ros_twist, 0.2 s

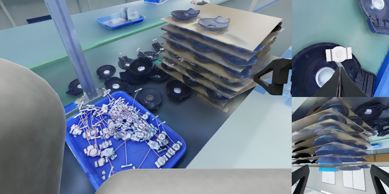R 324 -243 262, 77 4 -63, -3 100 4, 89. L 477 498 25, 50 -35 -79, -23 -94 27, 1. Base. Camera 64 60 466, 70 -1 -72, 0 -100 0

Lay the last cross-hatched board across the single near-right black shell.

right_twist: {linear: {x: 0.000, y: 0.000, z: 0.000}, angular: {x: 0.00, y: 0.00, z: 0.00}}
right_gripper: {position: 0.089}
left_twist: {linear: {x: 0.004, y: 0.003, z: -0.018}, angular: {x: 0.00, y: -0.02, z: 0.00}}
left_gripper: {position: 0.000}
cmd_vel: {linear: {x: 0.000, y: 0.000}, angular: {z: 0.00}}
